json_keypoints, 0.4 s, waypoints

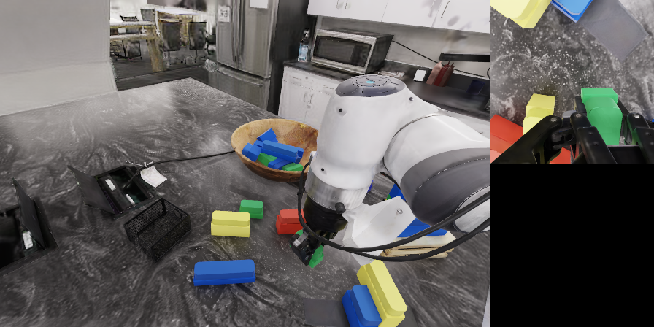R 415 259 74, -1 -2 -100, 34 94 -2, 32. Camera 386 580 496, 43 -69 -58, -83 -56 5
{"arm": {"points": [415.9, 261.5, 194.0, 406.0, 235.2, 74.5, 423.6, 283.7, 73.5]}}

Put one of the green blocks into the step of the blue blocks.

{"arm": {"points": [327.5, 152.6, 254.0, 329.2, 142.8, 134.0, 325.1, 162.4, 134.0]}}
